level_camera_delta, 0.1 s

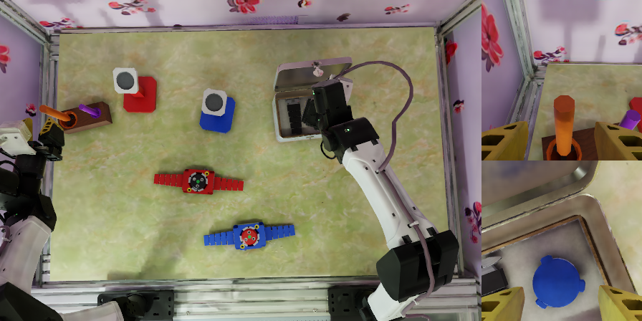R 216 788 203, 11 88 46, 97 1 -24, 50. L -472 706 157, -4 27 96, 100 1 4, 45. Camera 862, 0 100 9, 100 0 0

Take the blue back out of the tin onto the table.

R495507500500506500499 L500500500500500500499
